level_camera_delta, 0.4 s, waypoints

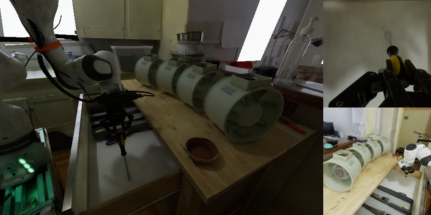R -157 365 430, 19 89 -40, -90 0 -43, 25. Camera 321, 1 45 89, 100 -3 0

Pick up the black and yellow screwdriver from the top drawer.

R496557545501499501475
